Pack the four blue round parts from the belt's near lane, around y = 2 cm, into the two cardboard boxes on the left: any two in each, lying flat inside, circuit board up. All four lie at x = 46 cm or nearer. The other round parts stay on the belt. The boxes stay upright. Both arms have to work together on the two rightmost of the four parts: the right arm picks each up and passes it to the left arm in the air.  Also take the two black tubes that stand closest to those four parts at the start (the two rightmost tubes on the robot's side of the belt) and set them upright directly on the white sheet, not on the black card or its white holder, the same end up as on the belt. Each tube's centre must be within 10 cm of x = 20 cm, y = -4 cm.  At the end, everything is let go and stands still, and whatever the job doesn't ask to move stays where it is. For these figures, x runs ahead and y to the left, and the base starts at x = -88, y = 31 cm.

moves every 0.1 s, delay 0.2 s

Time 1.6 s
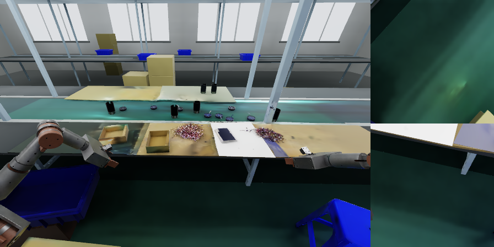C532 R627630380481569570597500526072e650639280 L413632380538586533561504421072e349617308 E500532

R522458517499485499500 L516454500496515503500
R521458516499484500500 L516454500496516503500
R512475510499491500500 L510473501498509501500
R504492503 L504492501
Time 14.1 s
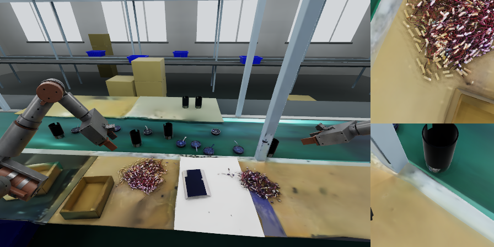C532 R641608388463571560585500553072e687599283 L423608380539591515536500407072e359594327 E500532

B508494501
B504497501
hold
hold
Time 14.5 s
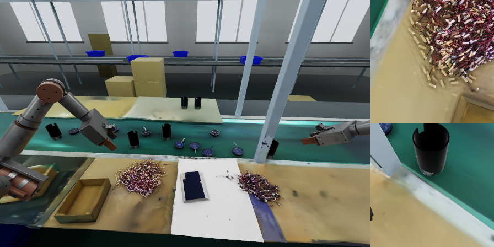C532 R638608387463571560585500552072e683599282 L420608381539591515535500406072e355594328 E500532

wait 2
R502501501e499502500
R505504506500500501500e496504504
R507508513498500502500e492506510
R507512518497500502500e488506516
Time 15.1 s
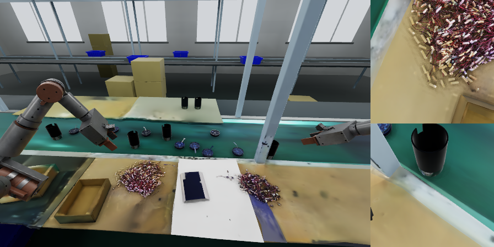C532 R639608387463571560585500552072e682599282 L420608381539591515535500406072e355594328 E500532

R504514523497498503500e485506521
R498518525496496503500e481504526
R491521525495495502500e478501530
R484519525495493501500e476496534
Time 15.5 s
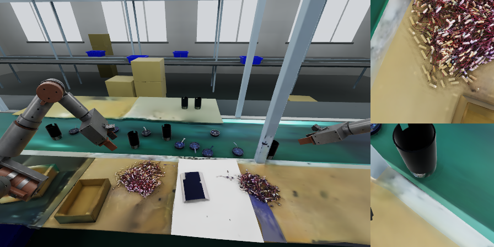C532 R642616395460573556584505554072e677601290 L420608381539591515535500406072e355594328 E500532

R476516525495490499500e474490536
R472512522495488498500e473485537
R471508519495488496500e474481535
R472502516496488495500e476478532
